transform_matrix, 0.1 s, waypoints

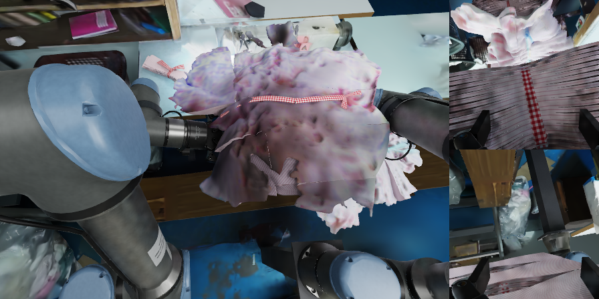R 333 -299 166, -29 84 -46, -96 -23 18, 88. L 366 -54 211, 5 -93 -36, 98 -2 19, 87. Camera 95 22 792, 38 -4 -92, -4 -100 3
right matrix: -0.045 -0.955 -0.293 0.333 -0.494 -0.234 0.838 -0.299 -0.869 0.182 -0.461 0.166; gripper: 0.088
left matrix: 0.188 0.981 0.049 0.366 0.363 -0.023 -0.932 -0.054 -0.913 0.193 -0.360 0.211; gripper: 0.087

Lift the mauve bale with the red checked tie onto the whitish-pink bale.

right matrix: -0.042 -0.955 -0.295 0.334 -0.494 -0.237 0.837 -0.310 -0.868 0.181 -0.462 0.168
left matrix: 0.198 0.979 0.052 0.370 0.358 -0.023 -0.933 -0.065 -0.912 0.204 -0.355 0.214
